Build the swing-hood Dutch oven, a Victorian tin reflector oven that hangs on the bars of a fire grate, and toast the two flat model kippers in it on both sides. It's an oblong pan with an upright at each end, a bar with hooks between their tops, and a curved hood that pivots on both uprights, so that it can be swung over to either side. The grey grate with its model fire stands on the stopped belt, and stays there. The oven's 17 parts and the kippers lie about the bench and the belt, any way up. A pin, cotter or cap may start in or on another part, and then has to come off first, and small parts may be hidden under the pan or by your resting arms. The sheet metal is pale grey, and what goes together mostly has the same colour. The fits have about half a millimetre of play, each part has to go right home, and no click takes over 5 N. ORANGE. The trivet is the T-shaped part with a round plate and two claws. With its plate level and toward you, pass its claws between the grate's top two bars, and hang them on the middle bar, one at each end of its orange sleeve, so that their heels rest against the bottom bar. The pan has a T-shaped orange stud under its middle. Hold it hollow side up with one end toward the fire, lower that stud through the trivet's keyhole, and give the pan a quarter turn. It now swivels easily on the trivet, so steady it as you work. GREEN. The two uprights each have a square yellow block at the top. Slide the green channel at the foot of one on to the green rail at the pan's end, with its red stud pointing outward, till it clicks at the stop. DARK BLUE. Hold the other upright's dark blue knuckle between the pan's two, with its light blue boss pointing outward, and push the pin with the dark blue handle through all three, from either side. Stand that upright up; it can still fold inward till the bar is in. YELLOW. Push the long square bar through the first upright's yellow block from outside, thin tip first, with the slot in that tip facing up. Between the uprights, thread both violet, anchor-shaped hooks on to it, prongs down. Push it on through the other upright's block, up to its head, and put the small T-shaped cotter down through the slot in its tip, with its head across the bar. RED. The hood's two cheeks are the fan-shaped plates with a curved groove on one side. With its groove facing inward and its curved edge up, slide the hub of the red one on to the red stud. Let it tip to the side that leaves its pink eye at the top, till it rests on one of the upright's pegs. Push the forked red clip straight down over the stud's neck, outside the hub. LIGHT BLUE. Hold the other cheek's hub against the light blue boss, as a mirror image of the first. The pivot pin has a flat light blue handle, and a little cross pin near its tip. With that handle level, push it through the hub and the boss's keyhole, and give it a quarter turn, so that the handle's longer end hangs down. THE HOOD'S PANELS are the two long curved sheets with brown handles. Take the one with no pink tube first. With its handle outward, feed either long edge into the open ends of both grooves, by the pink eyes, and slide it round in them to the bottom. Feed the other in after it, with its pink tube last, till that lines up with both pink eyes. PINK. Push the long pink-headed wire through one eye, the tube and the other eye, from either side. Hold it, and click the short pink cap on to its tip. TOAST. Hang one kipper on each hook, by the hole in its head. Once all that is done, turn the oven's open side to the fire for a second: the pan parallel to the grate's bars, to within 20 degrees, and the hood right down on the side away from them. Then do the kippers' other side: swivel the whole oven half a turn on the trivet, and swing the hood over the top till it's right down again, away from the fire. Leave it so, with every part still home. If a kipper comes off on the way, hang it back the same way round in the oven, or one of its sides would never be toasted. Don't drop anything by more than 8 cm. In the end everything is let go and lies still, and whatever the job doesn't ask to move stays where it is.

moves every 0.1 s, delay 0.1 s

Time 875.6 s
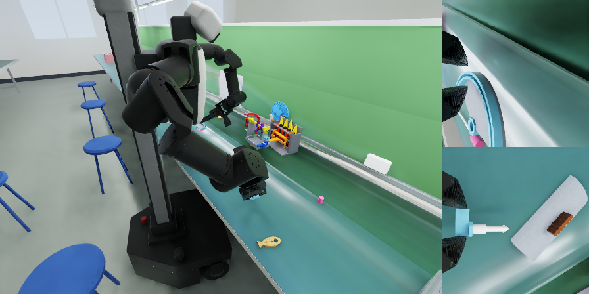C529 R533642405520583552595470511037e460530357 L465650608428562531449483416026e505535582

L493505503
L495503502
L498502502500500500474
L498501502500500500474
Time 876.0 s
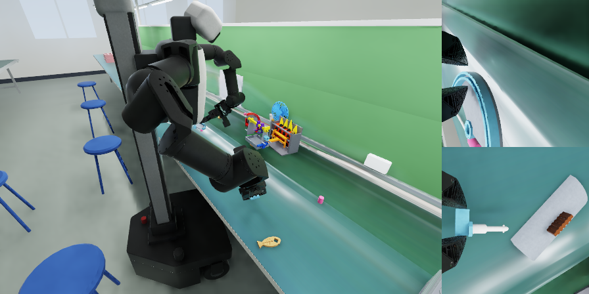C529 R533642405520583552595470511037e460530357 L463652608428562532449483416023e504536583

L499500501500500500482
L499500500500500500490
L499500500500500500490
L500500501500500500490
L500494501
L500488500
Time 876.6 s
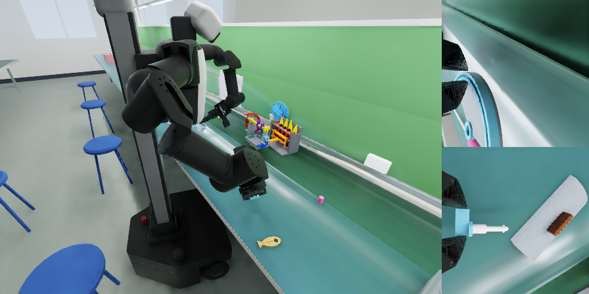C529 R533642405520583552595470511037e460530357 L463652609428562532448483416012e504536583

L500484500
L500488501
L500488501
L499486501
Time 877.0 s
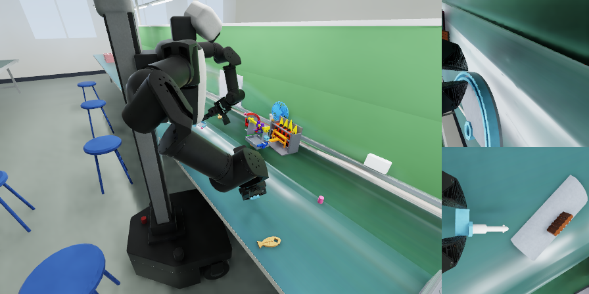C529 R533642405520583552595470511037e460530357 L463647609429562531448483416012e504531585

L500485500
L500488500
L500494500
L499498501
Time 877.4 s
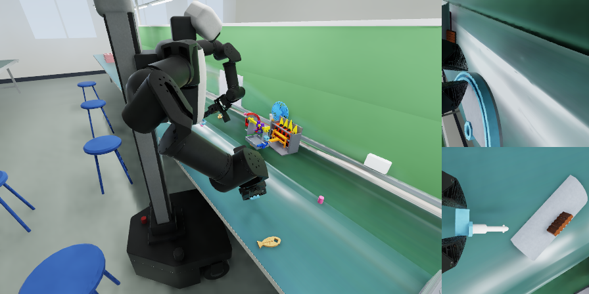C529 R533642405520583552595470511037e460530357 L463642609429563532448483416012e503527586

hold
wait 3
R504500499499499500490e505499499
R514499495496498501490e516497498
R529497492493496502490e531495497
